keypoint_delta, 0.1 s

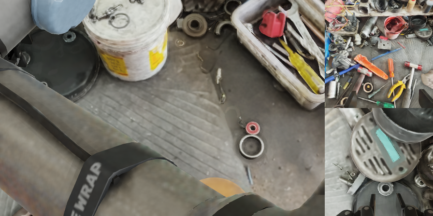R -195 727 387, 0 100 -1, 17 1 99, 33. L -429 344 -32, -13 87 47, 96 -1 28, 88. Camera 771, -1 92 38, 100 1 0

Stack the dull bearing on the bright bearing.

R499502501500499505498499496 L500500500504500501496500499
